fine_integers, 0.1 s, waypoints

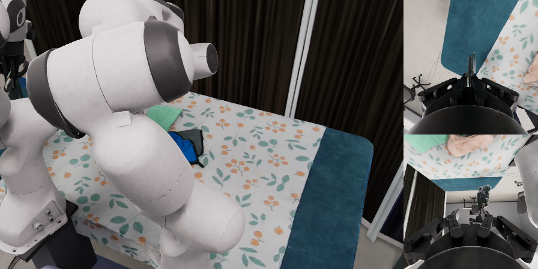R 327 152 324, -1 91 -42, -100 0 1, 59. L 217 512 256, -22 18 -96, 42 -87 -26, 7. Camera -383 -504 938, 65 36 -67, 48 -88 -1
32718,15221,32367,-15194,15272,9832,5883,21684,51156,25595,-28214,-6740,2559,686

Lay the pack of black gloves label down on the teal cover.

32632,15098,32465,-15151,15408,9819,5819,19382,56645,23766,-26146,-8207,2861,0
